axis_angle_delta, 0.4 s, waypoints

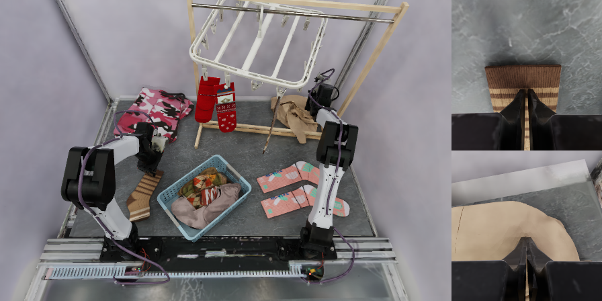R 656 -435 83, 89 -15 -43, -17 -99 -2, 0. L 299 276 21, 22 -9 -97, -33 -94 1, 2. Camera -193 1 891, 57 -2 -82, -1 -100 2

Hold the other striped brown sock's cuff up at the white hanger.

right position: -1.7 0.7 3.7; rotation: -0.14 0.61 0.78 3.5
left position: -0.6 -0.3 7.6; rotation: -0.30 -0.95 0.00 13.7; gripper: 0.0
